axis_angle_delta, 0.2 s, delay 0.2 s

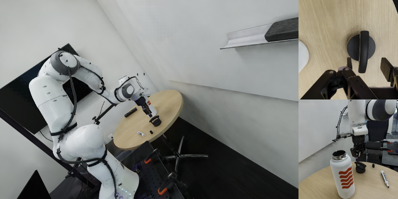R 341 385 103, 0 0 -100, -29 -96 0, 51. Camera 261 -606 593, 13 92 -36, 77 -32 -55

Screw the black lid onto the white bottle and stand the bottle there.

position: 0.0 -0.2 -3.1; rotation: 0.19 -0.72 -0.66 0.4; gripper: 5.1
